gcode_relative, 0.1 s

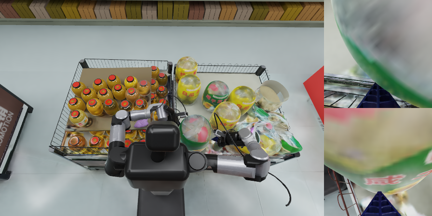R 234 -408 255, 23 58 -78, 93 -37 0, 0. L 361 -165 250, 7 -58 -81, -99 -14 1, 0. Camera -184 -25 1480, 49 1 -87, 2 -100 0

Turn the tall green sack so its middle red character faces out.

T1 G91 G1 X5.8 Y-2.5 Z-0.2
T2 G91 G1 X-5.0 Y3.3 Z0.0
